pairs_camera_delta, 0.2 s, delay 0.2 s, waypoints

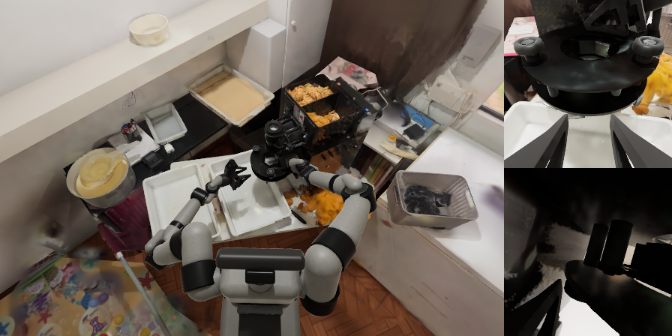R 164 -85 1264, -11 -52 85, -90 41 14, 47. L -24 21 1253, 86 -28 43, 48 73 -49, 39. Camera 1324, -2 -54 -84

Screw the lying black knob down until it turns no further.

R: position x=+3 y=-1 z=-2 rotation rx=+0.4 ry=-1.4 rz=-2.6 grip=-20 | L: position x=-1 y=+0 z=+0 rotation rx=-0.1 ry=-0.1 rz=+0.0 grip=+1
